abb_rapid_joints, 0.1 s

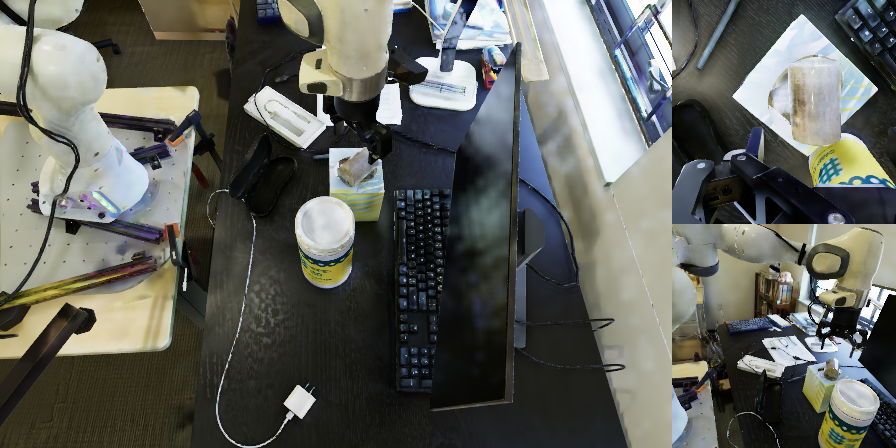R joints 77 74 -96 -128 76 97 91, 515 -41 220, 3 1 -100, 63 -78 1, 88. Camera 442 -538 880, 3 45 -89, 100 -7 0
MoveAbsJ [76.9,73.5,-95.6,-128.0,75.6,96.6,91.1], vmax, fine, tool0;
g_MoveTo 88.4;

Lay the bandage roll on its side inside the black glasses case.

MoveAbsJ [74.3,74.0,-94.0,-123.8,74.6,95.9,92.5], vmax, fine, tool0;
